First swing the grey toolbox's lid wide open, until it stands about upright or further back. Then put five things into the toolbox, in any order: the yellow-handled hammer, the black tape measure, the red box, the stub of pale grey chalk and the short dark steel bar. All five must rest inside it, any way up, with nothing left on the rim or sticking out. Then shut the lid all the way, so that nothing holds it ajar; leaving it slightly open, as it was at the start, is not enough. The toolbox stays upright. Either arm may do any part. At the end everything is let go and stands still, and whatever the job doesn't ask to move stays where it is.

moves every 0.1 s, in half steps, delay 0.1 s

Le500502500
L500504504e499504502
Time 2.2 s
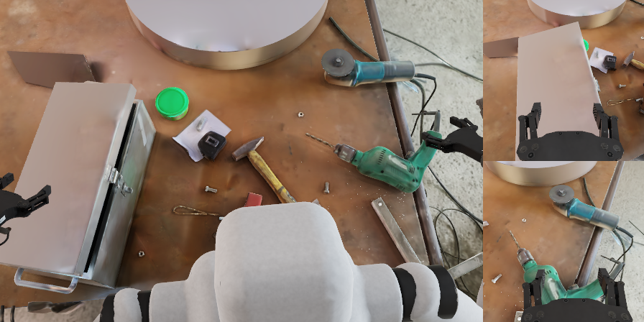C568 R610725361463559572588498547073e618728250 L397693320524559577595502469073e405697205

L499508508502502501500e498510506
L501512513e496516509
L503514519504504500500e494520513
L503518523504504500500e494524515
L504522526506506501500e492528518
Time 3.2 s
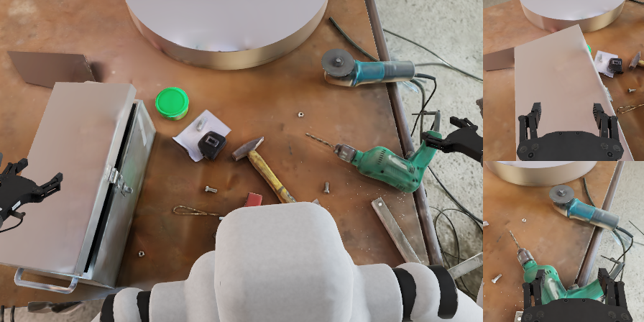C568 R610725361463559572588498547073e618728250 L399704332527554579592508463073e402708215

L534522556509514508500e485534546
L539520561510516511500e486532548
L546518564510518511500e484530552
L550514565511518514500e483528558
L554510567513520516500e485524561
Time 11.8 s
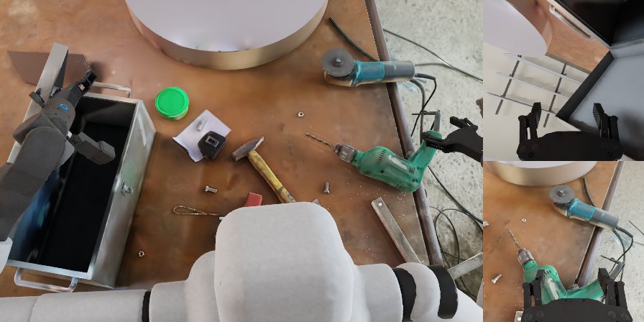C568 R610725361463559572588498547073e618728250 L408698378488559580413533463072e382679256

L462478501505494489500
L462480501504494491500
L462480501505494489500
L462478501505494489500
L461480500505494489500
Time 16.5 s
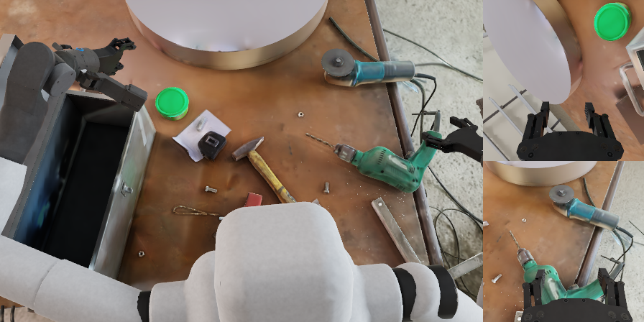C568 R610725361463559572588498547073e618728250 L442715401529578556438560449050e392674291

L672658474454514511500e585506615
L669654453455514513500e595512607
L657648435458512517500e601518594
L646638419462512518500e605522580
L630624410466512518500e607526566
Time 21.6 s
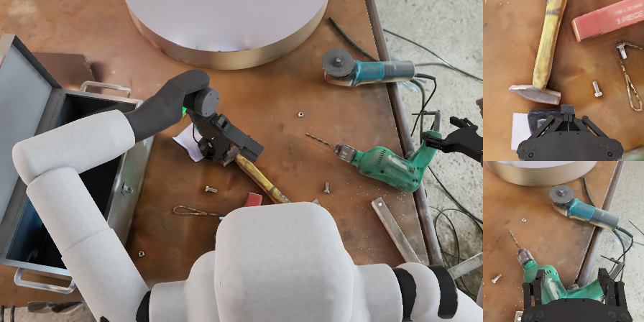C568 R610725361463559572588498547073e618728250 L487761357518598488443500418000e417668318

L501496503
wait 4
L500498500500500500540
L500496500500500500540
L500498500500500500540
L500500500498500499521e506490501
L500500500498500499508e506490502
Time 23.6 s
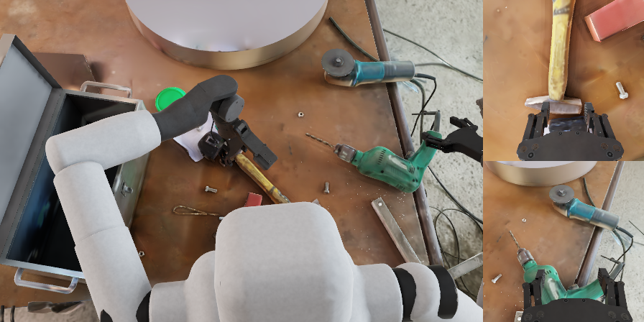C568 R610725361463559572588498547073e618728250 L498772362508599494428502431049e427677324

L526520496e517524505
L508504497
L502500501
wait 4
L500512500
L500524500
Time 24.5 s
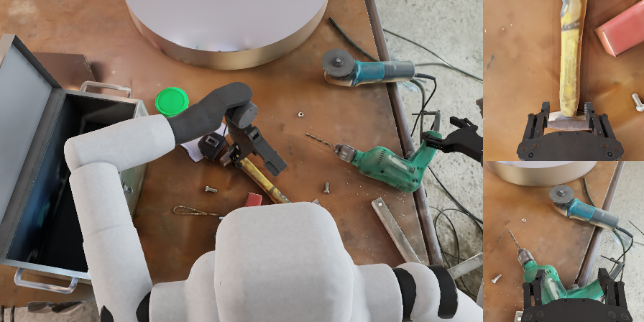C568 R610725361463559572588498547073e618728250 L502775362509599495426503433049e432683325

L498532499
L498532499e517492505
L498532499e519488506
L494528504
L495518502
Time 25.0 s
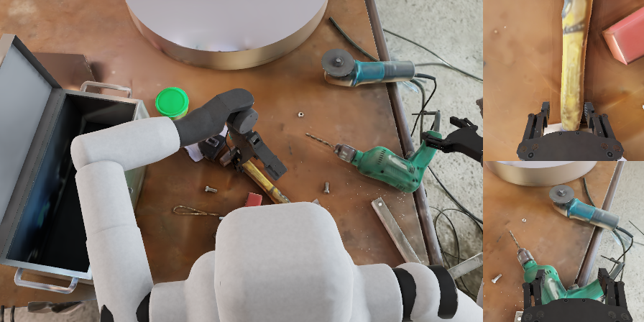C568 R610725361463559572588498547073e618728250 L502783362509599495426503433049e434683326

L496512498499500502491
L498510499499500502491
L498508499499500502460e510492502
L498504499500500500460e506490502
L497500503502500501469
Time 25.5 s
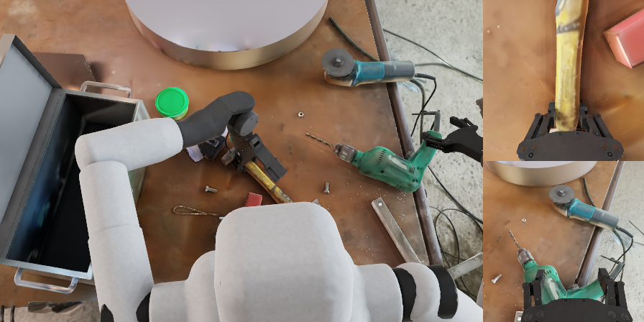C568 R610725361463559572588498547073e618728250 L502785361509599494426502433032e435683326

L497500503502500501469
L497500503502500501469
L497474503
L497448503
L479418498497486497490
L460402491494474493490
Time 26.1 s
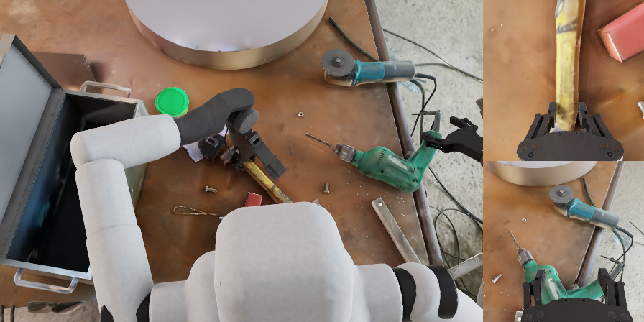C568 R610725361463559572588498547073e618728250 L501776360509599493429502430013e432678325

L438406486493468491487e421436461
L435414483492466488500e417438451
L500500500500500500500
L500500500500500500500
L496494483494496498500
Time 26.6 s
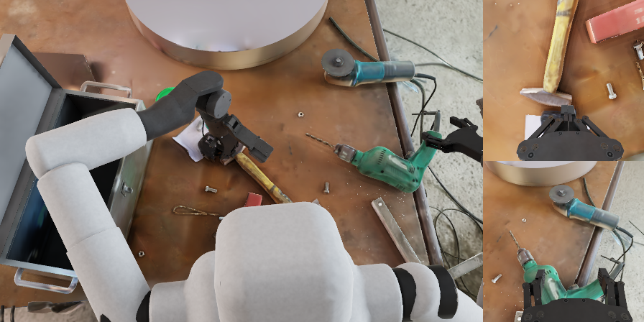C568 R610725361463559572588498547073e618728250 L494765357516598490440502420000e421669320

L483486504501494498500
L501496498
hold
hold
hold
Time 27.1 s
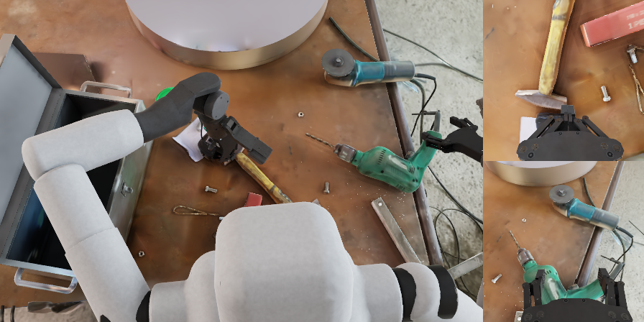C568 R610725361463559572588498547073e618728250 L491763358517598491442502418000e420669319

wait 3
L500498500500500500540
L500496500500500500540
L500496500500500500540
L500498500500500500521e506492501
L501500498498500499508e506492502
hold
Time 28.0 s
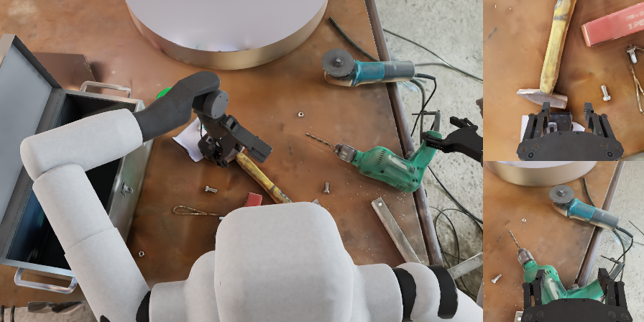C568 R610725361463559572588498547073e618728250 L491762358517598491442502418049e420668320

hold
hold
L505508504501502503500e510506507
L518528514504512506500e527528518
L534550521507522509500e546554529
L549560519507526509500e556570531
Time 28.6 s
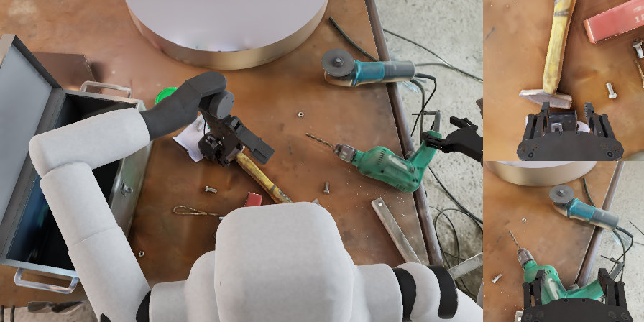C568 R610725361463559572588498547073e618728250 L494767361511599494435502424049e424672322

L551556513505524509500e555570524
L537540505502514505500e537550514
L520518498e517522505
L505504498
hold
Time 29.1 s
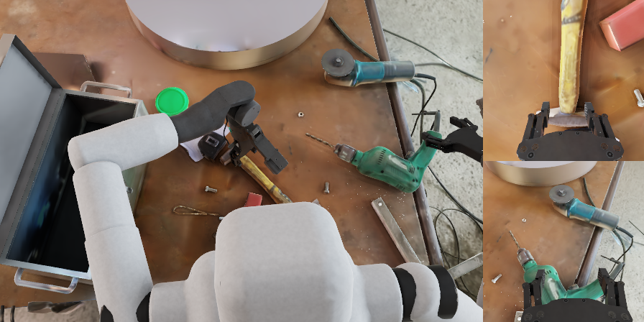C568 R610725361463559572588498547073e618728250 L501775363506600496427501432049e433683326

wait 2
L502504501
L502506501
L501508498
L501508498e509476504
L501508498e514470504
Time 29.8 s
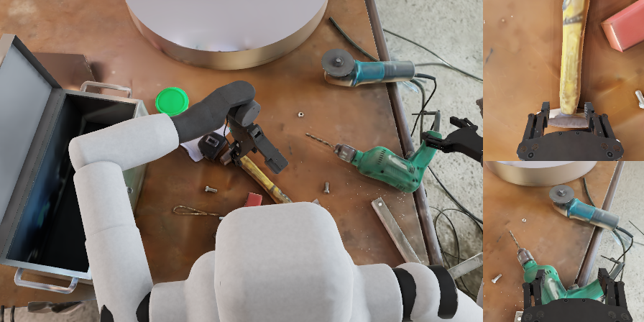C568 R610725361463559572588498547073e618728250 L502777363507600495427501431049e433682326

L494504504
L497506503
L499506502
L500508500500502500500e510484502
L498510499e512480503
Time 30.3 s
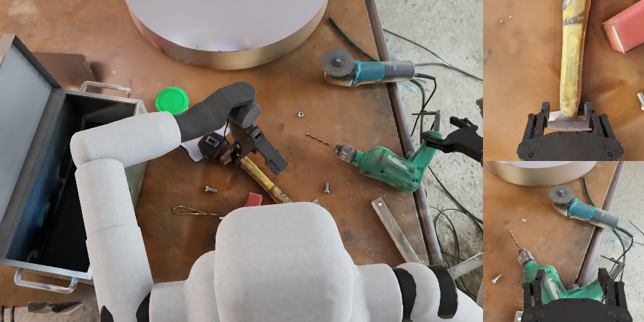C568 R610725361463559572588498547073e618728250 L501778363507600495427501432049e435679326

L494506504
L497504503
L500506500
L500506500
L498508499
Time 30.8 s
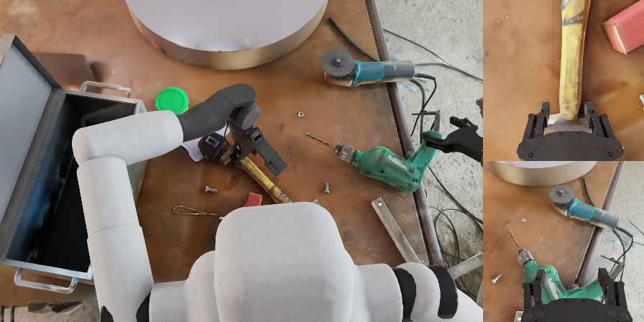C568 R610725361463559572588498547073e618728250 L501779363506600496427501432049e437677327

L500510500e510488502
L500510500498502499500e512488503
L497506503
L497504503
L500504500
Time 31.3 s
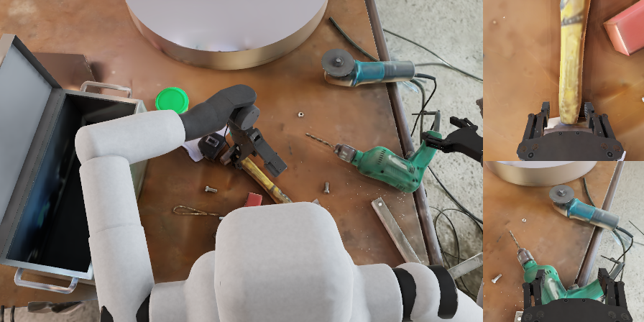C568 R610725361463559572588498547073e618728250 L501781363506600495426501433049e438677327

L500506500
L498508499
L498508499
L498508499
L501510498
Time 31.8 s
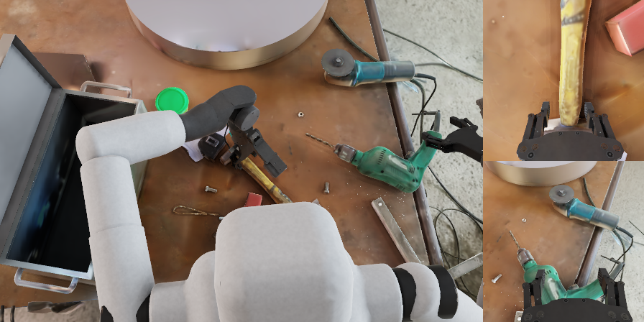C568 R610725361463559572588498547073e618728250 L501782363506600495426501432049e438677327

L501510498
L500508500e508496501
L498508499e506494501
L497504501
L499504502502500501491
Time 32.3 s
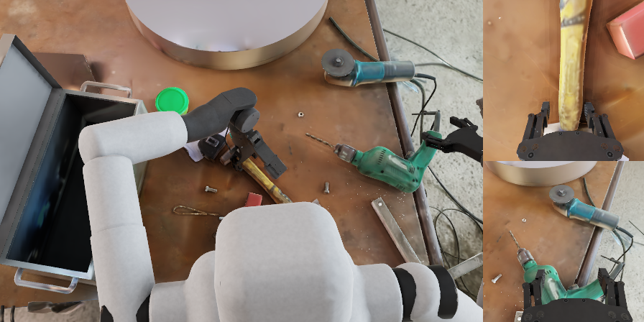C568 R610725361463559572588498547073e618728250 L501784363506600495426501433049e439678327

L500506500502500501491
L498506499500500500494
L501504498
L500506500
L500506500
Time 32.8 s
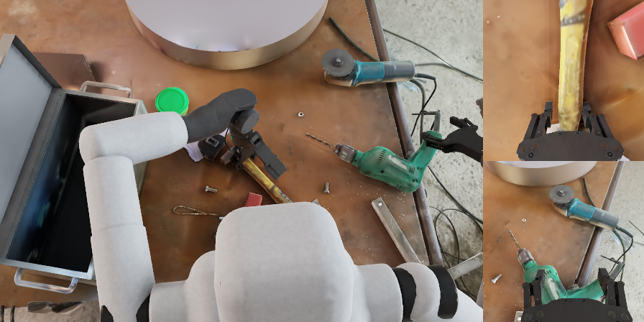C568 R610725361463559572588498547073e618728250 L501785363506600495426501432041e440678328

L500508500
L500508500
L498508499
L498506499
L498506499
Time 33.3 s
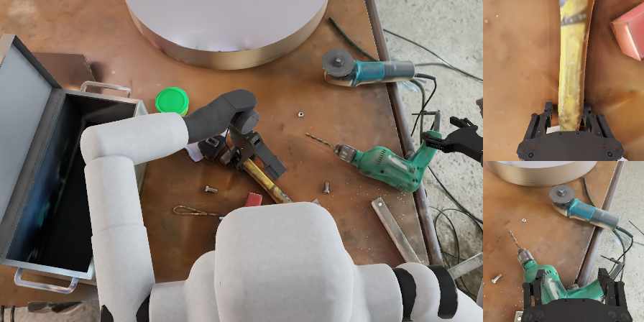C568 R610725361463559572588498547073e618728250 L501786363507600495426502432041e440679328

L498508499
L500500500
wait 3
L498500499
L495500496
L497500497500500500460
L496500498500500500460
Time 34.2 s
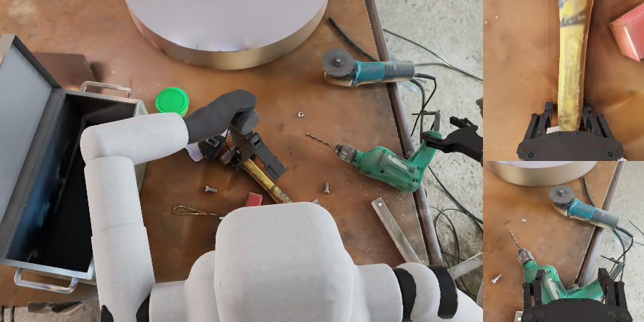C568 R610725361463559572588498547073e618728250 L501786363507600495426501433032e440678328

L497500501500500500469
L497500501500500500469
L497500501500500500469
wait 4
L498498499
L498496499
L500494500
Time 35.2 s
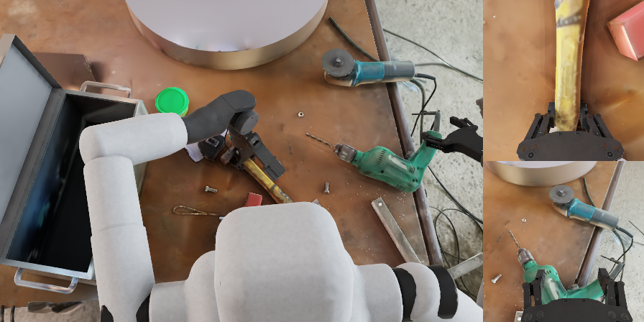C568 R610725361463559572588498547073e618728250 L500786363506600495426501433032e439678327

L502492501
L504492502
L504492502
L504492500
L504494500
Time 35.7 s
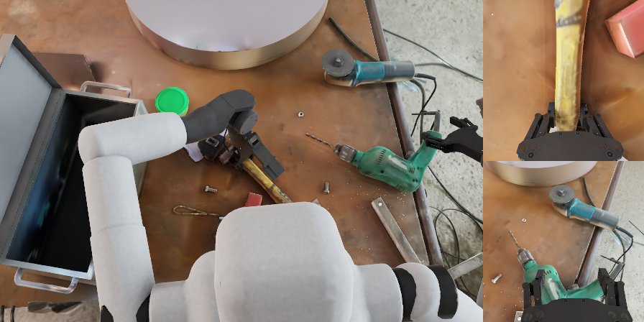C568 R610725361463559572588498547073e618728250 L500785363506600495426501433032e439678327

L506494501
L506494501
L506494501
L506496502
hold
hold
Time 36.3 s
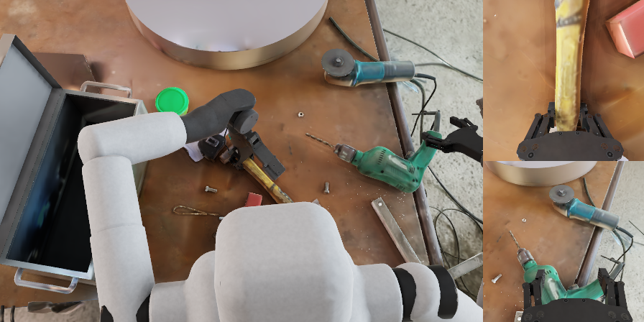C568 R610725361463559572588498547073e618728250 L501785363506600495426501433032e439677327

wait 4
L501486498
L501472498
L500462500
L497462503
L495462502500496500490
L492464499499494497490
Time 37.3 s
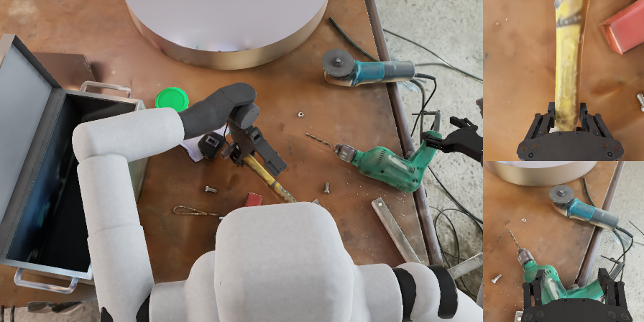C568 R610725361463559572588498547073e618728250 L501775363507600494427501432032e437672326

L488466497499492497490
L482466497499490497490e482468490
L488478497e490476493
L490494502
L496502500
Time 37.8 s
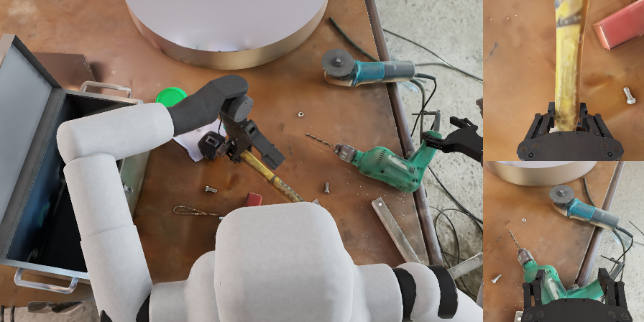C568 R610725361463559572588498547073e618728250 L499770362509599494430502428032e434668325

L496502498
L496502498
L496502500
L496502500
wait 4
L486482496496492498490
L472462490495484496490
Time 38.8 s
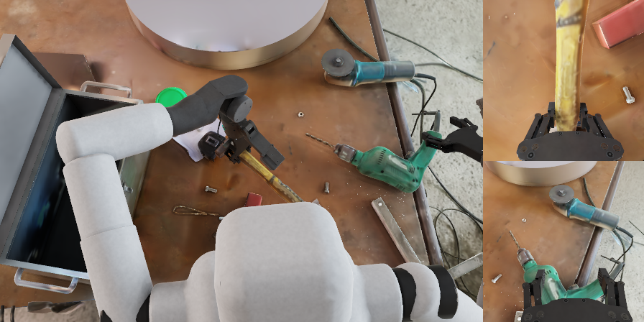C568 R610725361463559572588498547073e618728250 L497769361509599493432501427032e431666323

L453438488495474491490
L442426483494468489490
L435426485494466489490e420458443
L438432482495464487490e424462439
L435438483497464488490
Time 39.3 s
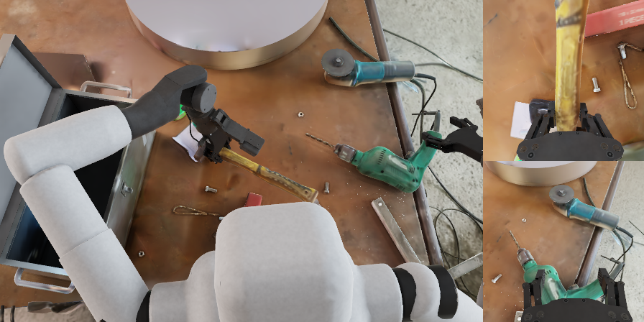C568 R610725361463559572588498547073e618728250 L483753357520598491456501410032e414660312

L435442483497464488490
L438444482497464486490
L438446482497464486490
L438448482497462486490
L442448483500462485490
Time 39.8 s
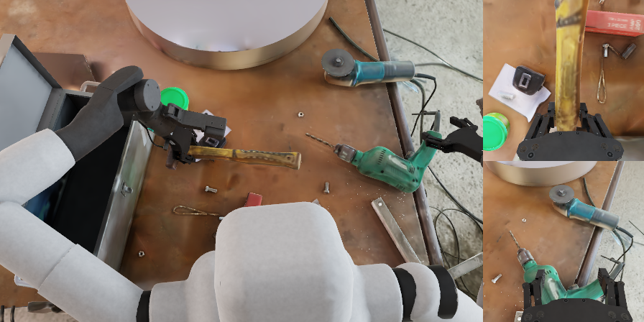C568 R610725361463559572588498547073e618728250 L466740352534594497488501401032e396659293

L442450483502464486490
L444450482502464486490e457520409
L446452483503464484490
L445452485505464485490
L444454484505464485490
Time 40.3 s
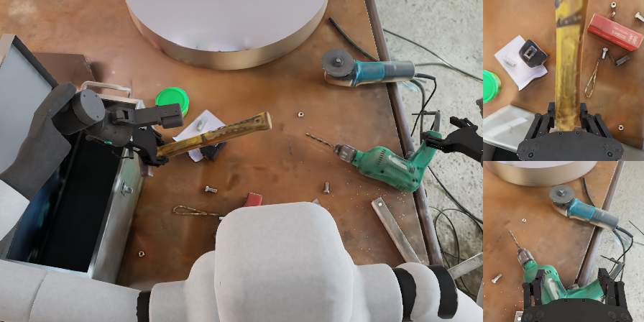C568 R610725361463559572588498547073e618728250 L451729348544589511522502402032e385667270

L445454485506464485490
L447456486506464485490
L449454487508464486490
L448452488510464487490
L449452487510464487490
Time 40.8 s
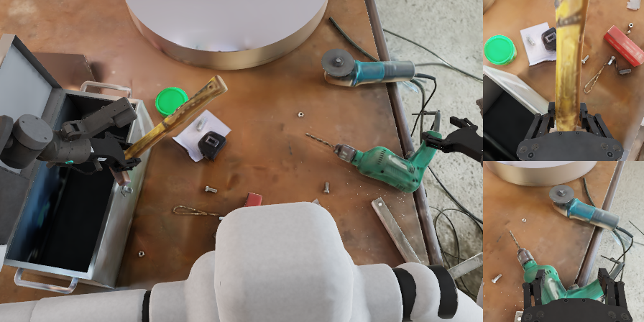C568 R610725361463559572588498547073e618728250 L435718343546582533556501417032e383685249

L449454487512464488490
L448456488514464489490
L449456487513464490490e519538445
L447456486513464490490e519526447
L444464482510464491490
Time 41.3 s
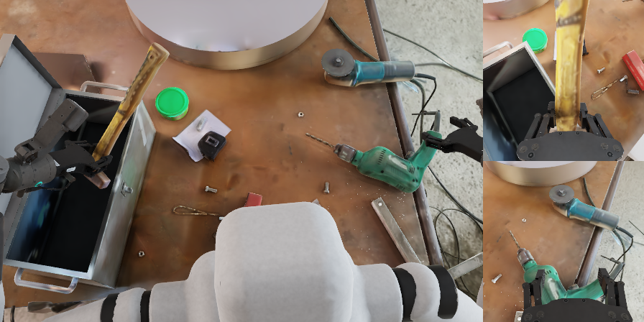C568 R610725361463559572588498547073e618728250 L422708340540575553578502438032e387697237

L446464483512464492490
L453466488513468495490
L455476487508472497490
L475488491503484499490
L491498496
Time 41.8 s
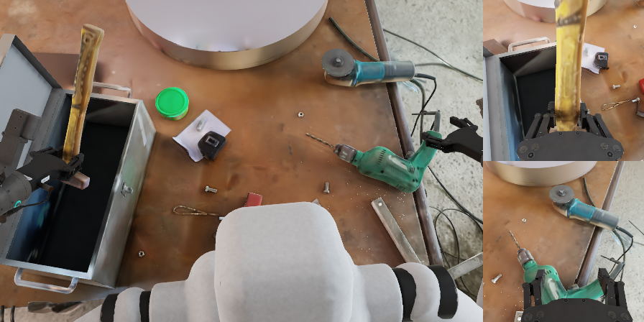C568 R610725361463559572588498547073e618728250 L411701337528568568592502460032e391697225

hold
hold
L502496501
L502496501
hold
hold
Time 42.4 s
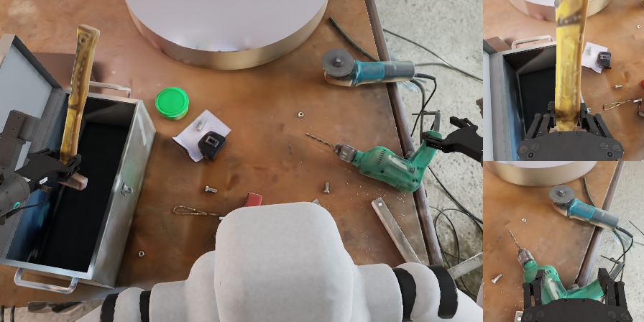C568 R610725361463559572588498547073e618728250 L411701337528568568592502460032e391695224

hold
L495520502495500502490e498494499
L482580507481496505490e495480502
L463660504461492509490e488462508
L453726477443490515490e485450515
L450764435435492520490e482446521
L455768389431496523490e484450528
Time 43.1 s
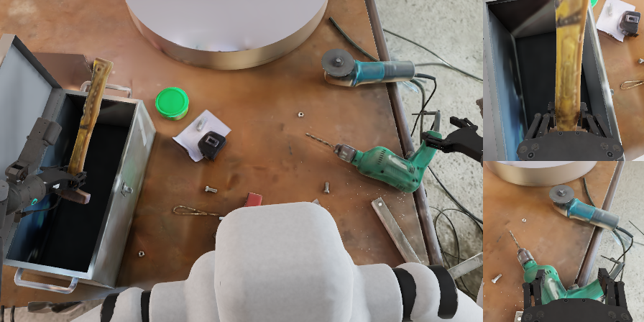C568 R610725361463559572588498547073e618728250 L402742334514589543594501466032e389688226

L461738359436500522490e485458529
L471682361449502517490e489470526
L483610399467502510490e493484517
L494546454485502504490e496494509
L498512488
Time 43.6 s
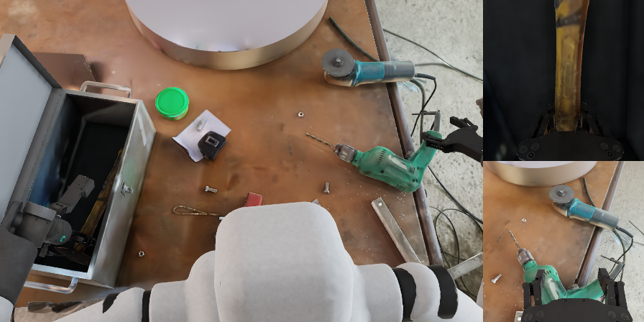C568 R610725361463559572588498547073e618728250 L395780308502600508594501465032e386681231

hold
L497502497
L497502497
L497502497
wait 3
L501512498
L500522500
L502520501
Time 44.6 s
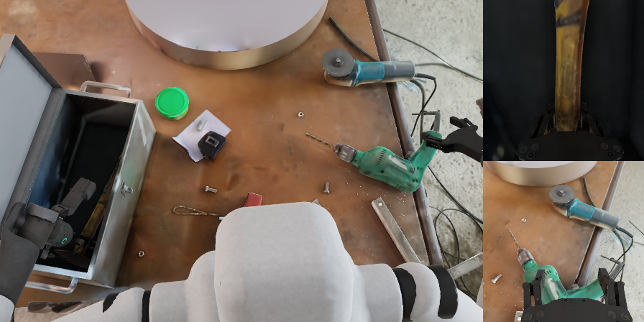C568 R610725361463559572588498547073e618728250 L395783308502600508594501465032e386680232

L499514502
L501506503500500500516
L501500503500500500516
L501500503500500500513
hold
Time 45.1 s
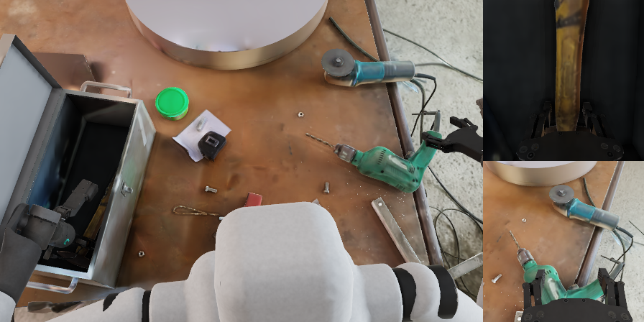C568 R610725361463559572588498547073e618728250 L395784308502600507594501465046e386681233

hold
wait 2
L500478500
L500458500
L503430512505502498500e509478475
L507412518508506497500e510472476
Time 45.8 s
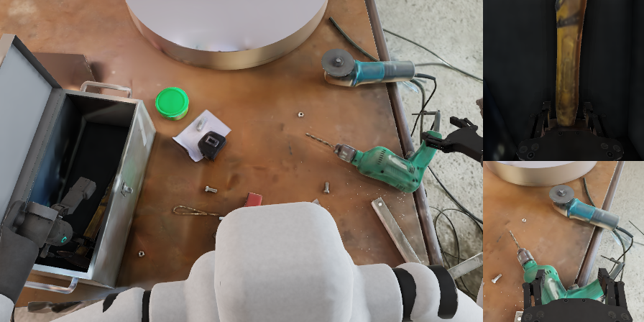C568 R610725361463559572588498547073e618728250 L395776309503600508593500464046e386680231

L514410534512514497505
L523416553518518495505
L528422567520520494500
L531426570521520492500
L533428575520524489500
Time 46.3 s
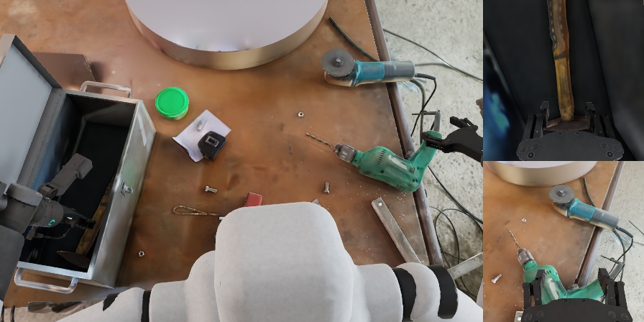C568 R610725361463559572588498547073e618728250 L402756322511597521587500451051e386677231

L529430578521524487500
L531434579521524487500
L530436576521524487500
L530438576522524485500
L529440574520524485500
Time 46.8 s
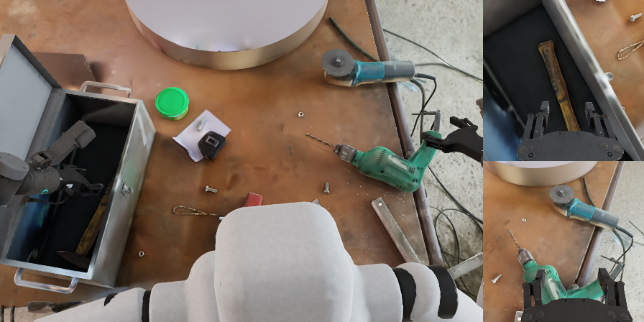C568 R610725361463559572588498547073e618728250 L410739341530590533574501432051e384678239

L527448564515520485500
L522456555515518487500
L511476531508510492500
L502492510
hold
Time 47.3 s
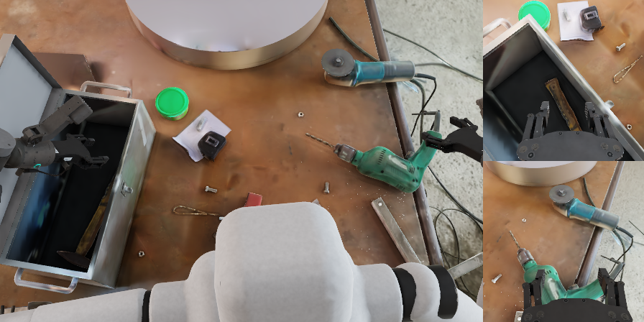C568 R610725361463559572588498547073e618728250 L415731351542583536565501424051e382680248

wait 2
L505500504502502501500e499500502
L521506511503510503500e497502516
L544514524506520507500e497504536
L571520533508530508500e496506555
L593524538510540511500e499506572
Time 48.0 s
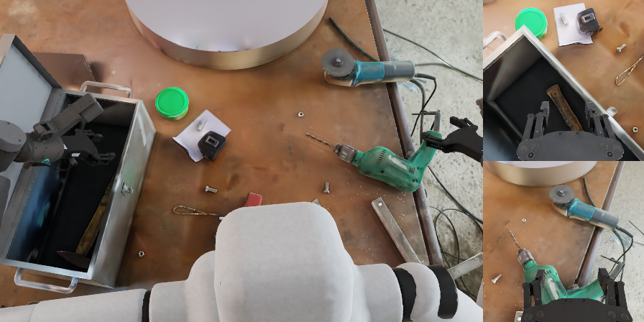C568 R610725361463559572588498547073e618728250 L422733356543584535555506417051e382680255

L613528540513550515500e503502589
L635528537516558518500e511498601
L649528530517564521500e520492609
L660530517519570521500e532486616
L666532504523574523500e543480617
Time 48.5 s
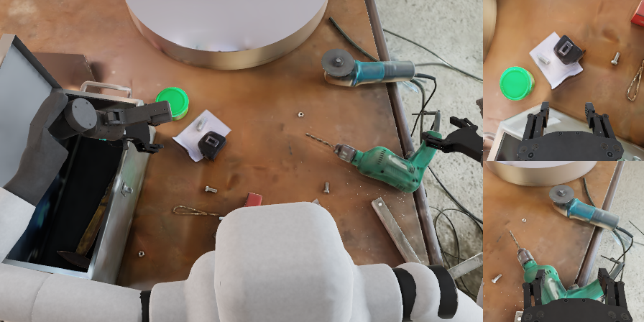C568 R610725361463559572588498547073e618728250 L460741365543587524497528404051e388678283

L667534487522580525500e556472618
L662536468521584527500e571464613
L649542453523584527500e581458605
L631548439520586528500e590452594
L608554427518584529500e599450582
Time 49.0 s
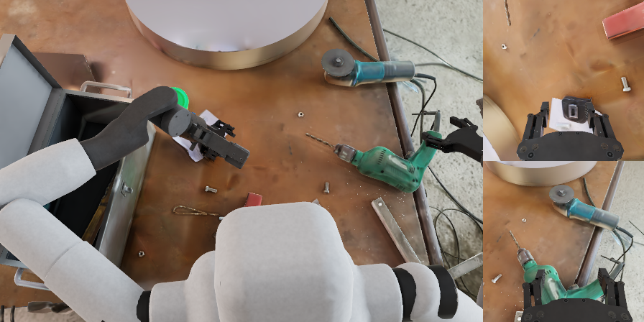C568 R610725361463559572588498547073e618728250 L495750357537592513432536436051e404670306

L583556425517580531500e601448568
L558558423514578532500e605450554
L534558427512572532500e604454543
L513554436510564533500e597458529
L498548445506558531500e590464519
